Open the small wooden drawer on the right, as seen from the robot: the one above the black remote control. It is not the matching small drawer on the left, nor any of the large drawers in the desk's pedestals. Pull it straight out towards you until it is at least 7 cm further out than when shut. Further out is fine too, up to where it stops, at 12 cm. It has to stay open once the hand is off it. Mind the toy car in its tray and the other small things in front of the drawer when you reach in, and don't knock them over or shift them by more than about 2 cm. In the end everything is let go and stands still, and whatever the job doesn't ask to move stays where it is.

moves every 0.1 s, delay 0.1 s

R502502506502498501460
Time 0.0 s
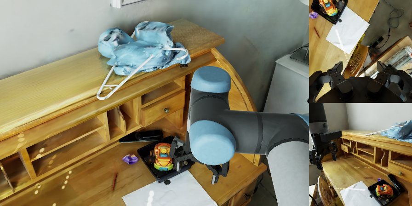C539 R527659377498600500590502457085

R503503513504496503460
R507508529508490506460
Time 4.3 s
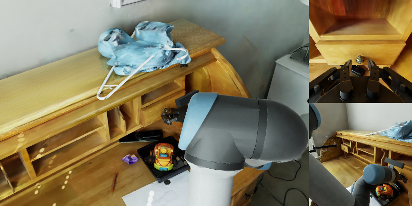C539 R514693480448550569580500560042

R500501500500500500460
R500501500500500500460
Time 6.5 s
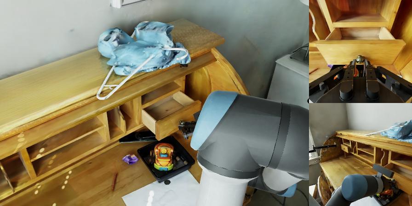C539 R528693461448550569580500561020

hold
hold
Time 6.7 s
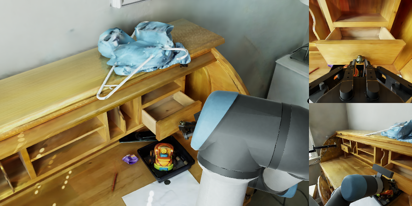C539 R528693461448550569580500561020

R501500499499500500530
R501500499499500500530
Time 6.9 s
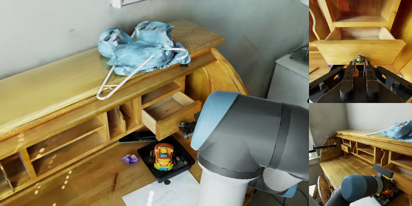C539 R528693461448550569580500561020

R501500499500500500530
R501499499500500500521
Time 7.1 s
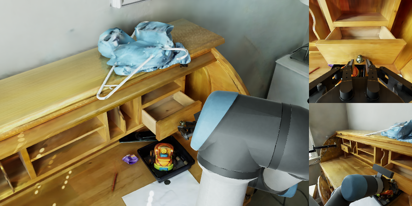C539 R528693461447550569579500561042

R504499496500500500508
R506499493
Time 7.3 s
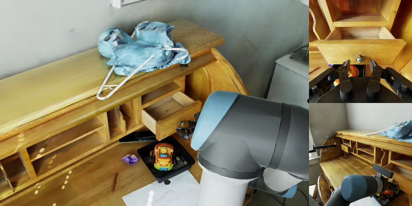C539 R528693461447550569579500561051

R512495485
R516491480
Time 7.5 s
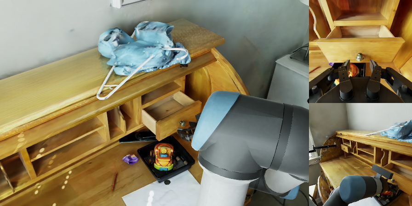C539 R530693459447550568579501561051

R519486478
R517483480
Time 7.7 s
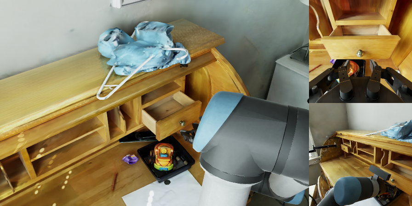C539 R532692455447551568579501561051

R512484485
R508488490
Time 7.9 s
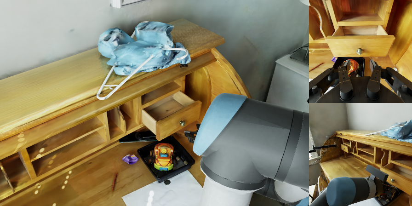C539 R535689452447550568579501561051

R503494496
R502496499
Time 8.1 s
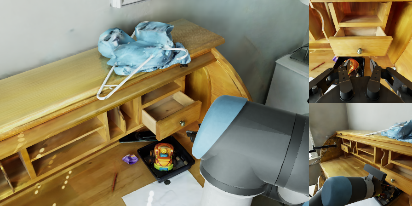C539 R536687450447550568580500561051

R500498500
R500498500
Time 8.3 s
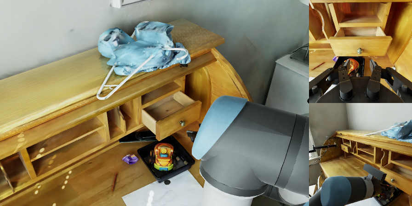C539 R537687450447550568580501561051

R500498500
hold
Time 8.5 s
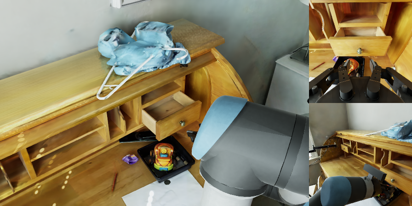C539 R537687450447550569580501561051

hold
hold
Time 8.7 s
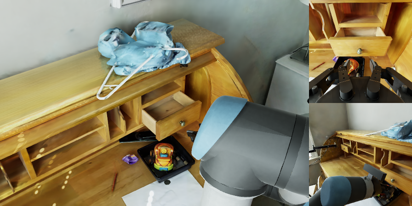C539 R537687450447550569579500561051

hold
hold
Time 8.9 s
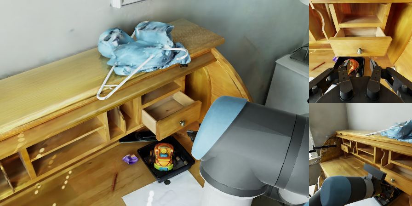C539 R537687450447550569579500561051

hold
hold
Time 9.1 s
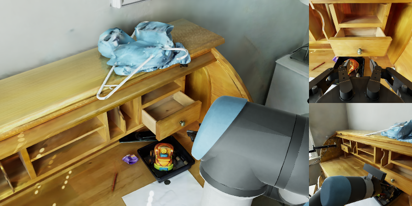C539 R537687450447550569579500561051

hold
hold
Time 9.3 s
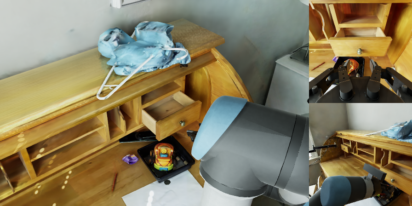C539 R537687450447550569579500561051

done
